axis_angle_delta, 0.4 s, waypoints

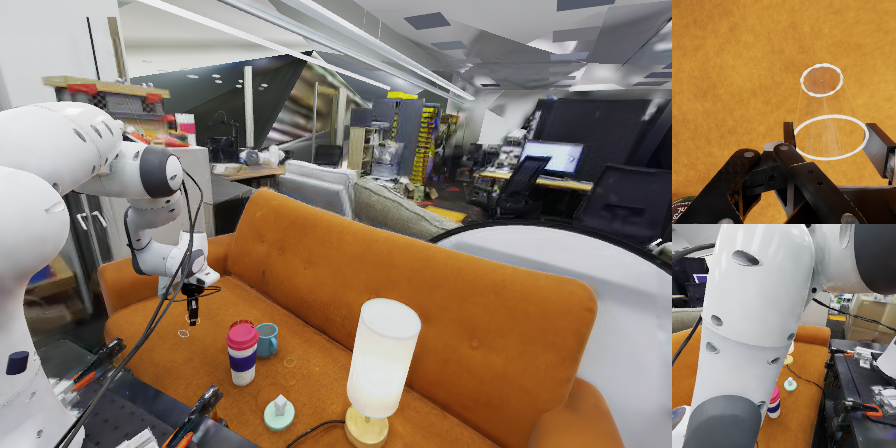R 532 331 97, -9 8 -99, 62 78 0, 54. Camera -56 -428 799, 88 33 -34, 38 -92 7

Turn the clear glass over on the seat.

position: -0.1 -0.1 -1.0; rotation: -0.92 -0.06 -0.38 0.5; gripper: 5.4
